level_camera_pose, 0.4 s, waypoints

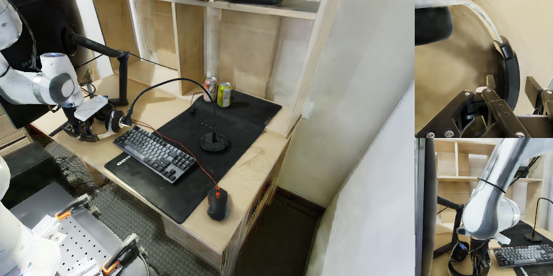R -518 592 707, -6 100 2, -32 0 -95, 43. Camera 628, 0 65 76, 100 0 0
R370648427494600502468500405043

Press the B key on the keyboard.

R371641427494600502469500405050
